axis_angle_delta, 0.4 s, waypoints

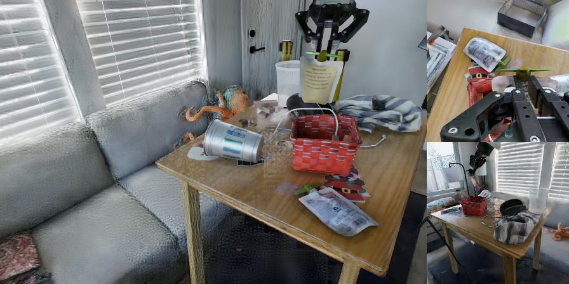R 424 119 240, -28 58 -77, 89 45 1, 14. Camera 143 596 346, 71 -52 -48, -62 -78 -7

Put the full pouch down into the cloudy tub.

position: 12.4 -10.7 2.8; rotation: 0.11 0.05 -0.99 27.8; gripper: 0.0
